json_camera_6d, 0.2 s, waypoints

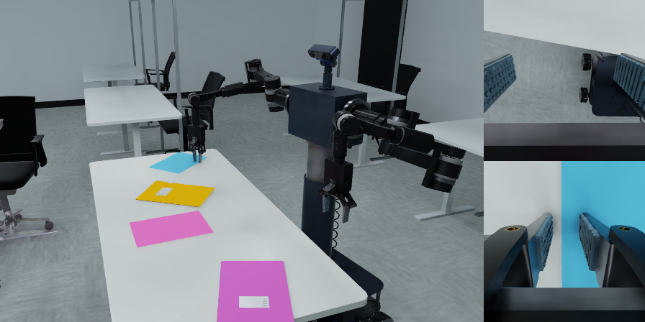R -257 -8 2469, 0 94 35, -89 -16 42, 26. L 322 194 1472, 1 94 33, -52 -28 81, 84. Base. Head 0 36. Camera 860, 0 -94 -34
{"right": {"position": [-0.257, -0.008, 2.469], "rotation": [-0.450, 0.317, -0.835, -0.893, -0.158, 0.422], "gripper": 0.026}, "left": {"position": [0.322, 0.194, 1.472], "rotation": [-0.855, 0.177, -0.487, -0.518, -0.277, 0.809], "gripper": 0.084}, "base": [0.000, 0.000, 0.000], "head": [0.000, 0.620]}

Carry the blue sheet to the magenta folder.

{"right": {"position": [-0.257, -0.007, 2.470], "rotation": [-0.451, 0.317, -0.835, -0.893, -0.158, 0.422], "gripper": 0.026}, "left": {"position": [0.322, 0.194, 1.472], "rotation": [-0.856, 0.177, -0.487, -0.518, -0.277, 0.809], "gripper": 0.084}, "base": [0.000, 0.000, 0.000], "head": [0.000, 0.620]}
